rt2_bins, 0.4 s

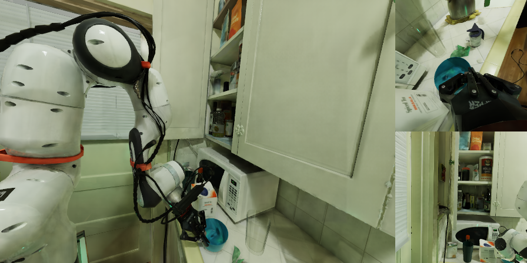R 389 -167 47, 25 -72 -65, -96 -9 -26, 6. Camera 54 -409 515, 71 69 -13, 70 -71 7

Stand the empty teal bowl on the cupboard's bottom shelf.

0 128 132 160 128 128 128 255
